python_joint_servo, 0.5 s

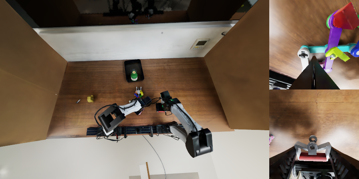R joints 12 68 35 -54 1 15, 171 -207 64, 4 0 -100, -2 -100 0, 76. L joints -56 107 60 -43 0 -98, 173 -8 18, -1 0 -100, 68 -74 0, 0. Camera 28 26 910, 37 0 -93, -4 -100 -1
right.servo_j([0.213, 1.195, 0.612, -0.947, 0.010, 0.258])
right.gripper.move(0.076)
left.servo_j([-0.979, 1.861, 1.054, -0.753, -0.008, -1.715])
left.gripper.move(0.000)

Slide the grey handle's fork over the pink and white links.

right.gripper.move(0.035)
left.servo_j([-0.960, 1.779, 1.179, -0.957, -0.001, -1.687])
